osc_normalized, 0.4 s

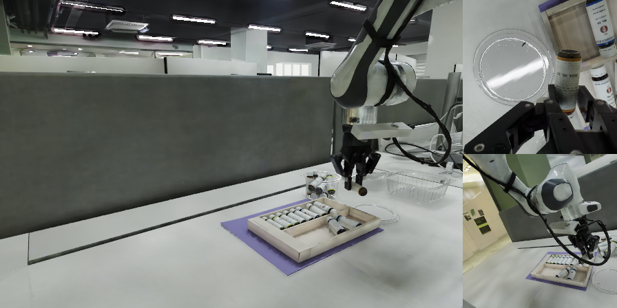R 565 -191 92, -1 -1 -100, 43 90 -2, 22. Camera 141 505 350, 80 -55 -22, -57 -82 -1

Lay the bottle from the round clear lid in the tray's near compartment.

[-0.041, 0.291, 0.054, -0.006, 0.001, -0.437, 0.99]
